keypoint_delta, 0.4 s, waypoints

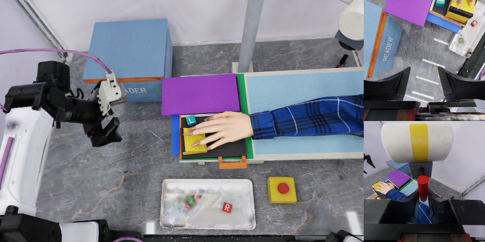R 360 461 353, -62 0 79, 79 0 62, 21. L -242 628 307, 59 77 24, 37 0 -93, 79. Camera 835, -9 89 44, 100 10 0

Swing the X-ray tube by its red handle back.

R537502542500499498491498494 L500500500502500496498500504
